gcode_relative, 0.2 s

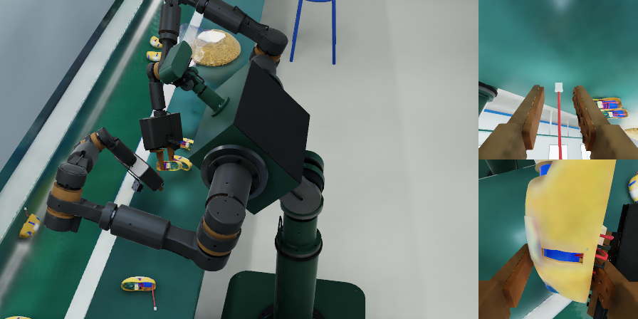R 410 -56 136, -20 46 -86, 43 83 34, 36. L 440 -29 74, -35 -36 -87, 75 -66 -3, 21. Base. Camera -44 1417 1331, 13 -78 -61, -99 -16 0

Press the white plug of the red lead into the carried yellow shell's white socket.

T1 G91 G1 X0.0 Y0.0 Z0.0 A0.0 B0.0 C0.0 S28.9
T2 G91 G1 X-1.1 Y-1.8 Z-0.5 A0.0 B0.0 C0.0 S20.2
